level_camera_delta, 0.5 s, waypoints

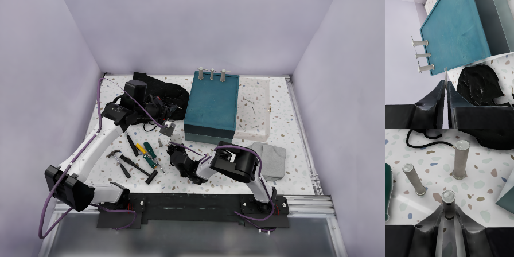R -110 946 450, -41 25 87, 90 0 43, 13. L -82 690 494, 83 49 27, -32 82 -48, 2. Camera 979, -1 87 50, 100 1 0

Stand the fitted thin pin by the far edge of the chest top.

R530338474511452523487 L500500500500500500498
